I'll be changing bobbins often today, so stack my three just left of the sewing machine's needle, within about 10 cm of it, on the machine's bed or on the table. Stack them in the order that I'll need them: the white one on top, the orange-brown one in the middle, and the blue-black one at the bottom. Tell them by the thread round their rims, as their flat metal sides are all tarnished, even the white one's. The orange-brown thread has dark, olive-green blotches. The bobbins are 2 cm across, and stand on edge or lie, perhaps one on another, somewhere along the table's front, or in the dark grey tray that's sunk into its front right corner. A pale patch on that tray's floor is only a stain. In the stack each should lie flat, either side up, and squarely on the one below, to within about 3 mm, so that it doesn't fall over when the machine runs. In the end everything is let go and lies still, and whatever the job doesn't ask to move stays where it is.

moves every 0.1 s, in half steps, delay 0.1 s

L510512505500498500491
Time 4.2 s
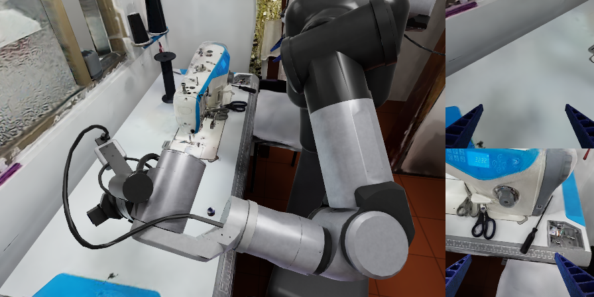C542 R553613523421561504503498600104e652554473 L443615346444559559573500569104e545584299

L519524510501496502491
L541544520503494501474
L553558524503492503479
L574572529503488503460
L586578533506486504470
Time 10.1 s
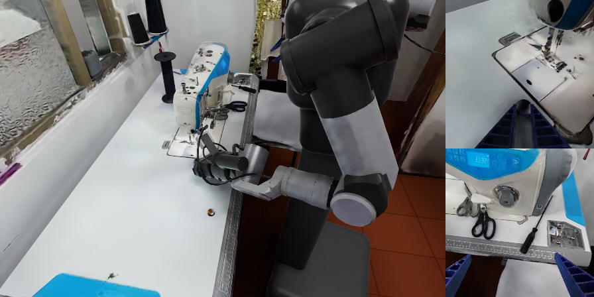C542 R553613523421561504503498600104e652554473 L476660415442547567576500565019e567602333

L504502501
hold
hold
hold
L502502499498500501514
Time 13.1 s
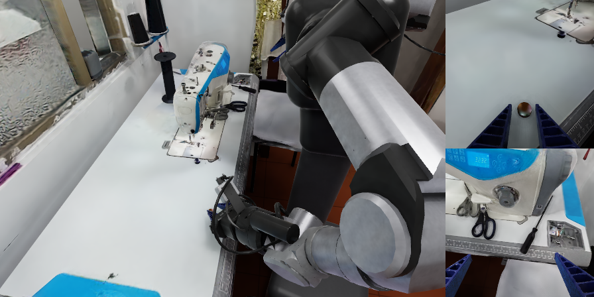C542 R553613523421561504503498600104e652554473 L491652360442546567576500565031e549559286

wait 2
L498512505
L493524511
L489532512
L491534510
L496526506
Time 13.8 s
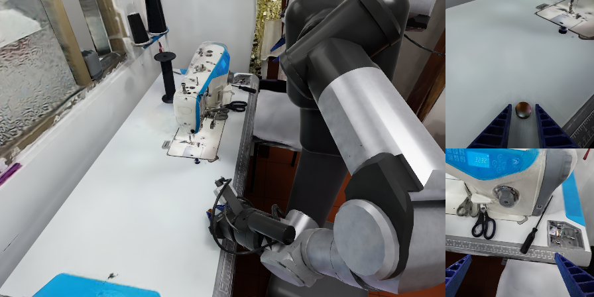C542 R553613523421561504503498600104e652554473 L490657362442546567576500565031e548564287

L497518503
L496508501500500500479
L498502501500500500479
L498500501500500500487
L498500501500500500491
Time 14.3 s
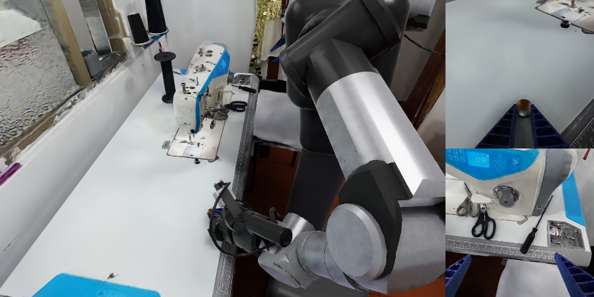C542 R553613523421561504503498600104e652554473 L490660363443547567576500565019e548567288

L498500501500500500491
L498500501500500500491
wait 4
L500484500
L499468503
L493464534503502501490
L487468566506502504490
L480468598508502506490
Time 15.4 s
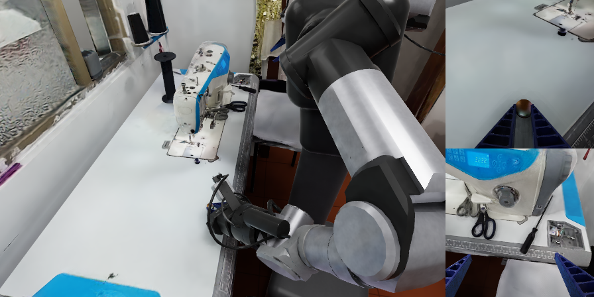C542 R553613523421561504503498600104e652554473 L489655367443546568577500564020e550567289

L475470615506502506490
L472478624506500504490
L470486625
L469498617498498501490
L470506608495496498490
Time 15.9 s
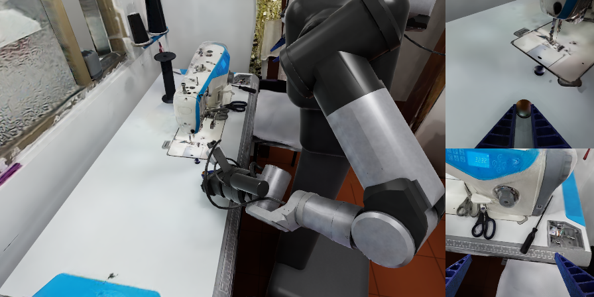C542 R553613523421561504503498600104e652554473 L484652396443544570578500563020e565586307

L473512586497496497490
L475514566497498497490
L477518542
L475512532e470520517
L486508514e476510498
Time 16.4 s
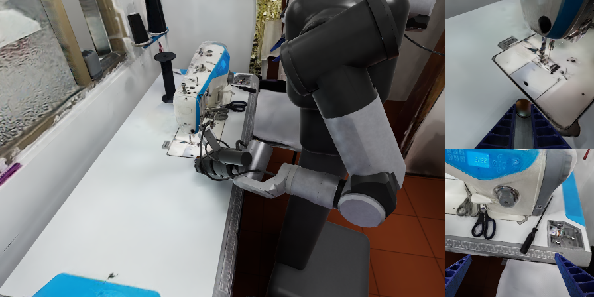C542 R553613523421561504503498600104e652554473 L478656414443547567576500565020e570600331

L498500507
hold
hold
L500504500
L500506500
L500506500
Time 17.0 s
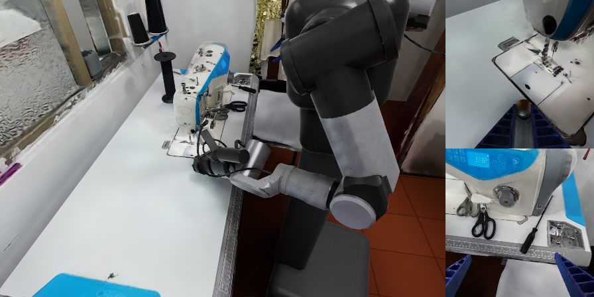C542 R553613523421561504503498600104e652554473 L477657415443547567576500565020e567601331

L500506500e486500484
Le486500486
hold
hold
hold
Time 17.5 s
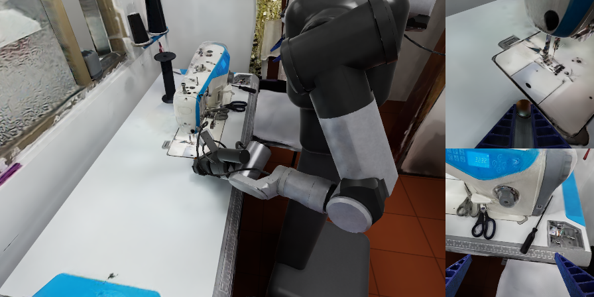C542 R553613523421561504503498600104e652554473 L476657415443547567576500565020e565601329

L501500502500500500514
L501500502500500500513
L501500502500500500510
hold
hold
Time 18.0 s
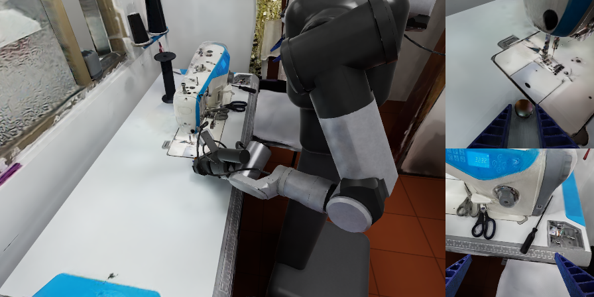C542 R553613523421561504503498600104e652554474 L476658415443547567576500565031e565601329

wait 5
R496506506504496494493 L507490491
R491510512509492488493 L513482483
R484518521518482479482 L519474457
R480526528524476472485e470482572 L519468440503500501500
R473534537530470466471e455476588 L517462417501498502509e506442409
R468540541535464462479 L519458404501498502509
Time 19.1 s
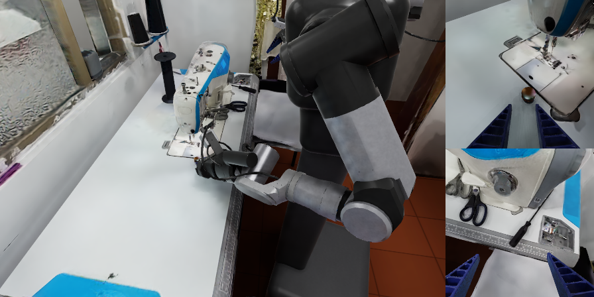C542 R550617528432573504488484598080e647549486 L480652406443547568576500565033e568595320

R467544544537460461467 L517458411500502500505
R467546546535460462477 L515466423
R466552548535458462473 L509472446e504448456
R463556551536456464485 L508482461e508462474
R464562553534456465492 L501488478
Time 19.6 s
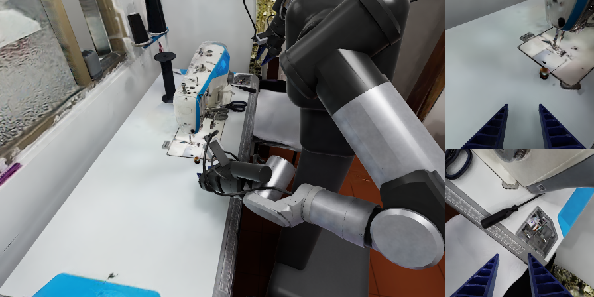C542 R541629540458590511446465577034e626540509 L484644388443547568577500564040e567580301

R467566556534454465500 L501496491
R458576561540450463500e430620523
R440584559540446464500e418630514
R441574544532454472500
R457560541528466477500
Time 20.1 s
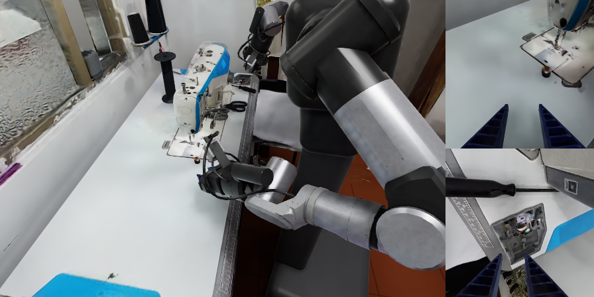C542 R531647554477593528412468535030e606552518 L484643386443547568577500564040e567577300

R475544530520476484500
R481532519514484491500e461506503
R492514513509492495500
R499504503
hold
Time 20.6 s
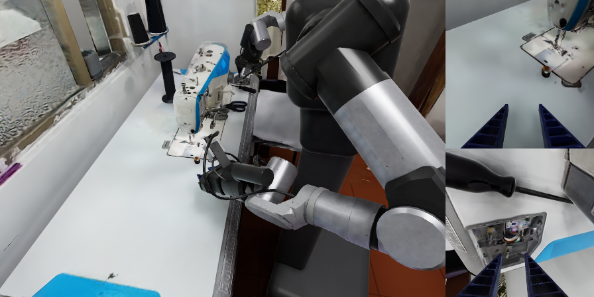C542 R526655560482591538405474516030e595560518 L484643386443547568577500564040e567577300

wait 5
R497514499
R497526497500498500500
R495534498
R494534502e477504502
R494526500e476492504
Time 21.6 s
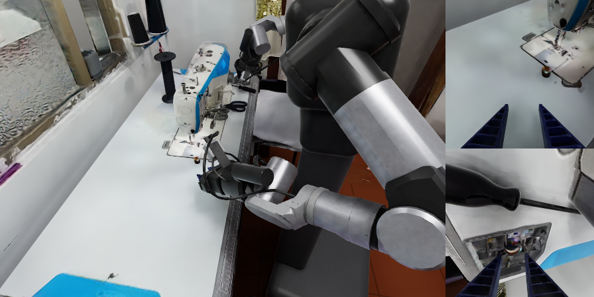C542 R525660559481591538405474515030e594563517 L484643386443547568577500564040e567577300

R497516503
R499506504500498500480
R500502500500500500480
R500500500500500500488
R500500500500500500490
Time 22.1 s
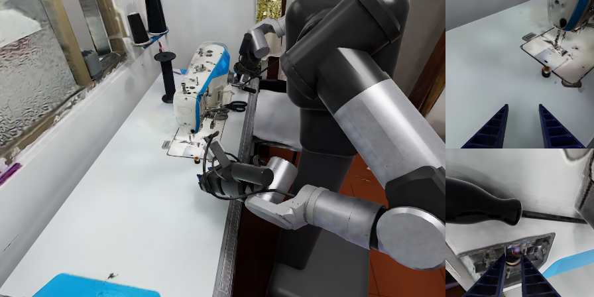C542 R524663560481591538405474515020e591562518 L484643386443547568577500564040e567577300

R500502500500500500490
R500502500500500500490
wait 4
R504484499
R508468497
R510456480495502504490
R506454456491504510490e522442514
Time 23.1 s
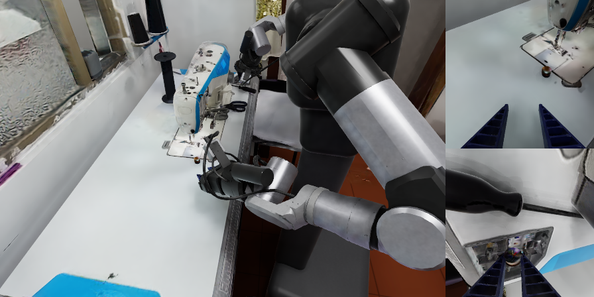C542 R525659559481591537405474515020e593559518 L484643386443547568577500564040e567577300

R502458416484506514490e527440512
R499462388478506516490
R496474368472508518490
R494478369471510521490
R495488366469510520490
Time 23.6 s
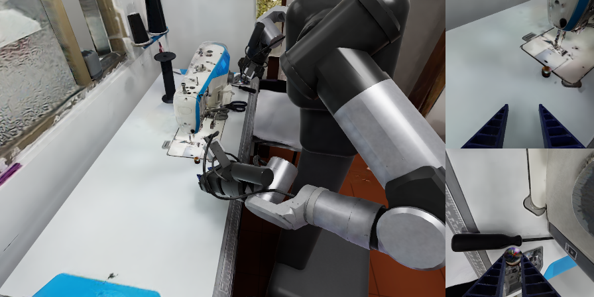C542 R525651534470593522411465529020e600549520 L484643386443547568577500564040e567577300

R495492366469510520490
R489496368467510520490
R487500367466510518490e531540487
R479500368465512521490e533558480
R473500370461514522490
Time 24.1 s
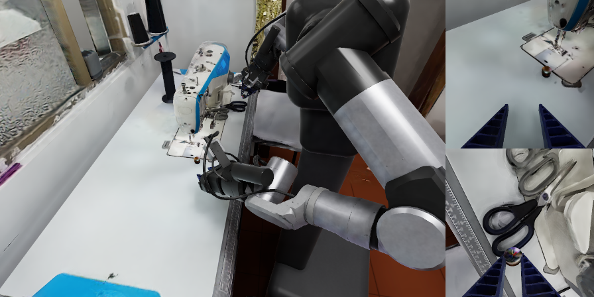C542 R522650496453588496424461552020e607555516 L484643386443547568577500564040e567577300

R464498373461514522490
R459498377462516524490
R450498378461516527490e533604437
R449500380460518525490e531610419
R443500387462520524490
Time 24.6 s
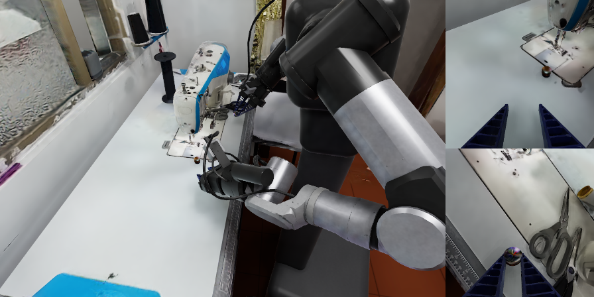C542 R512650466435572477438468572020e613574506 L484643386443547568577500564040e567577300

R441500387461520522490
R443504387462520520490
R443506387464520519490
R444506388464520517490e497570355
R444508390465522515490e490554351
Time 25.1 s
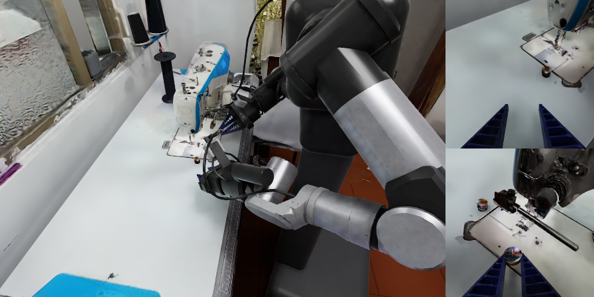C542 R496649436417547469457484589020e614597479 L484643386443547568577500564040e567577300

R452510413472520510490
R464510423479514507490
R474520456489508504490
R478528474494504500490
R487520494
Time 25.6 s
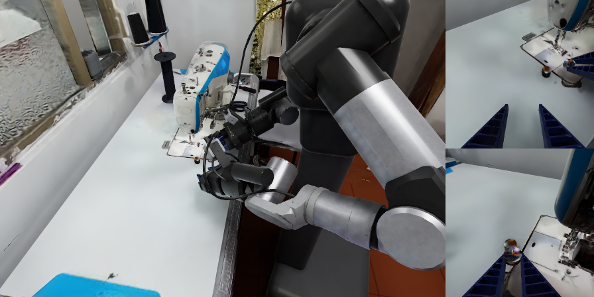C542 R485653416410534472470500595020e610605453 L484643386443547568577500564040e567577300

R494506502
R500502506
R500502506
R500502506
R500502506
R499502504
hold
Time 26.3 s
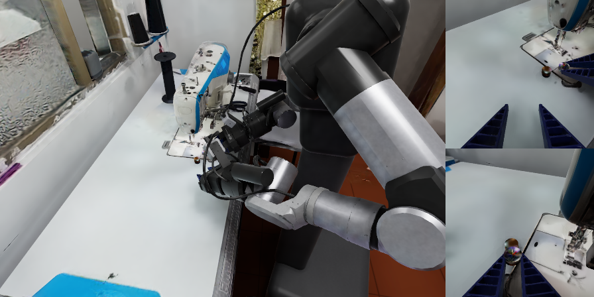C542 R484653416410534472470501596020e608606452 L484643386443547568577500564040e567577300

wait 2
R487502494
R472502487
R464500481
R464502481
R479510488
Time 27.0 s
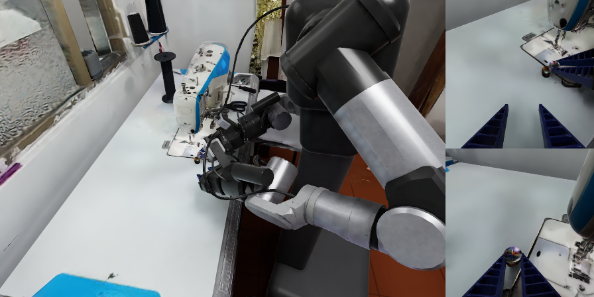C542 R479654414410534472471500596020e604607450 L484643386443546568577500564040e567577300

R494514496
R502512499
R499502498
hold
hold
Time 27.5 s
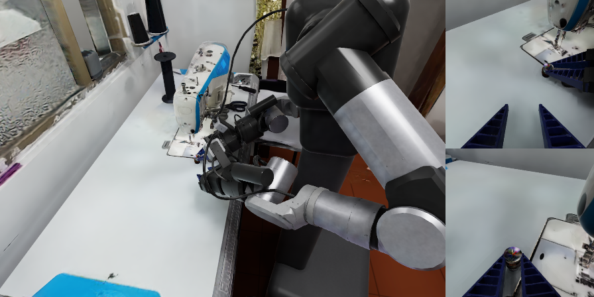C542 R477656413410534472471500596020e601607449 L484643386443546568577500564040e567577300

hold
hold
hold
R497496499
R497494499
R497498499
R499502498
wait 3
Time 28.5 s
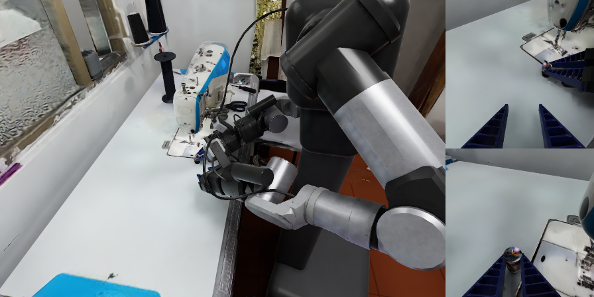C542 R477656413410534472471500596020e601607448 L484643386443546568577500564040e567577300

hold
R500500500500500500514
R500500500500500500512
R500500500500500500509
hold
hold
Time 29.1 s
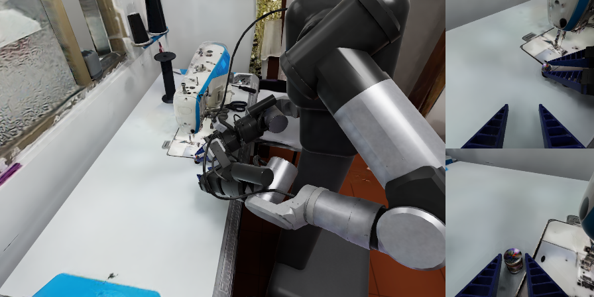C542 R477656413410534472471500596031e602607450 L484643386443546568577500564040e567577300

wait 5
R513492506
R527484510
R549478519500486500509
R564474526500474500509
R553478530503474501511
R538480516501478502506
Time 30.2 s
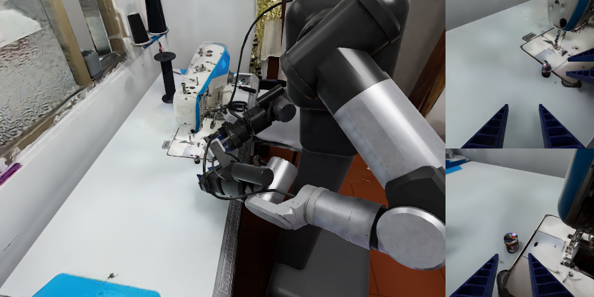C542 R487651418414534463461500592040e607605464 L484643386443546568577500564040e567577300

R519488506500488500500
R506496500
R502500495
hold
hold
